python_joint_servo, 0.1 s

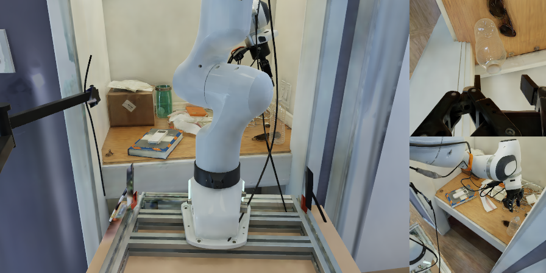R joints -39 5 24 -121 -32 127 99, 541 -222 260, 1 -38 -92, 100 -7 4, 56. Camera -694 19 506, 93 2 -36, 2 -100 0
arm.servo_j([-0.682, 0.088, 0.426, -2.107, -0.550, 2.212, 1.729])
arm.gripper.move(0.056)

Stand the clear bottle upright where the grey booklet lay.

arm.servo_j([-0.697, 0.132, 0.417, -2.048, -0.548, 2.164, 1.690])
